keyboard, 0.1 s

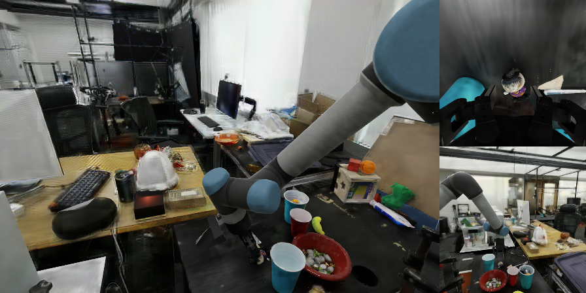R 113 549 512, 42 90 9, -29 4 96, 47. Camera 619, 1 37 93, 100 -2 0

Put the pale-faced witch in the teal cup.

> d7 f13 w1 k1 l2 z10
